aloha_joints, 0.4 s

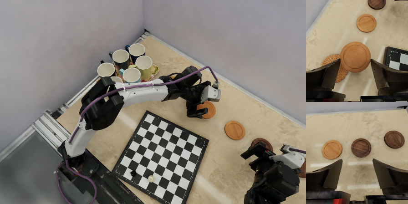R joints 5 99 49 24 7 3, 465 -280 91, 89 -4 -46, -4 -100 0, 88. L joints -22 131 99 -10 35 26, 504 8 77, 35 -76 -54, -90 -43 1, 88. Camera 142 -1 762, 32 27 -91, 62 -78 -1
[-0.390, 2.281, 1.726, -0.166, 0.604, 0.456, 0.99, 0.086, 1.730, 0.848, 0.418, 0.119, 0.054, 0.99]

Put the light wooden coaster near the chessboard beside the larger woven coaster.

[-0.430, 2.384, 1.801, -0.058, 0.558, 0.385, 0.77, 0.086, 1.730, 0.849, 0.418, 0.119, 0.054, 1.00]
